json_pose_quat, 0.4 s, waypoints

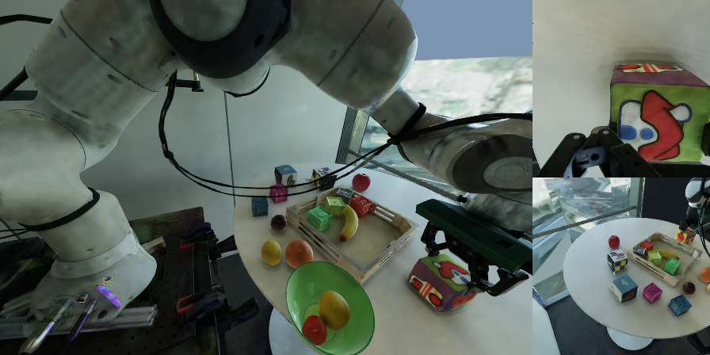R 689 -293 63, -2 -1 -100, 14 99 -2, 69. Camera 226 -364 427, 33 81 -48, 93 -36 2
{"arm": {"position": [0.689, -0.293, 0.063], "rotation": [0.009, -0.070, -0.997, 0.008], "gripper": 0.069}}

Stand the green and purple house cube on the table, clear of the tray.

{"arm": {"position": [0.698, -0.296, 0.060], "rotation": [-0.002, -0.067, -0.998, 0.001], "gripper": 0.028}}
